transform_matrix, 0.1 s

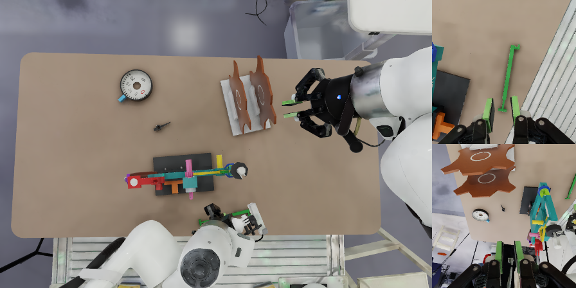R 602 -187 388, 2 48 -88, -99 -13 -10, 14. L 329 -68 134, 7 -21 -97, -88 -47 3, 22. Camera 476 10 1020, 8 -6 -99, 0 -100 6
right matrix: 0.163 -0.986 0.020 0.602 -0.869 -0.134 0.475 -0.187 -0.466 -0.095 -0.880 0.388; gripper: 0.014
left matrix: 0.464 -0.883 0.074 0.329 -0.858 -0.468 -0.212 -0.068 0.222 0.035 -0.974 0.134; gripper: 0.022

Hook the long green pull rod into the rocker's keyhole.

right matrix: 0.162 -0.987 0.021 0.603 -0.870 -0.132 0.475 -0.188 -0.466 -0.095 -0.880 0.388; gripper: 0.015
left matrix: 0.374 -0.925 0.069 0.327 -0.896 -0.380 -0.228 -0.074 0.237 0.023 -0.971 0.108
